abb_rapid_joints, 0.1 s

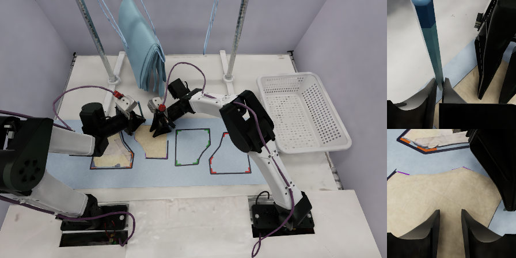R joints 39 146 107 -22 -73 -60, 308 147 22, -50 83 -26, 86 51 -1, 24. L joints -2 99 25 47 39 16, 355 191 45, 66 -66 -36, -69 -72 4, 7. Camera -10 7 692, 44 -3 -90, -1 -100 3
T_ROB_R: MoveAbsJ [39.4,146.4,106.5,-21.7,-72.7,-60.4], vmax, fine, tool0;
T_ROB_R: g_MoveTo 23.8;
T_ROB_L: MoveAbsJ [-2.3,99.3,24.8,47.4,39.2,16.0], vmax, fine, tool0;
T_ROB_L: g_MoveTo 6.8;

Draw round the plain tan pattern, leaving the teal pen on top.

T_ROB_R: g_MoveTo 24.1;
T_ROB_L: MoveAbsJ [-1.4,99.6,24.9,49.9,43.0,17.4], vmax, fine, tool0;
T_ROB_L: g_MoveTo 0.0;
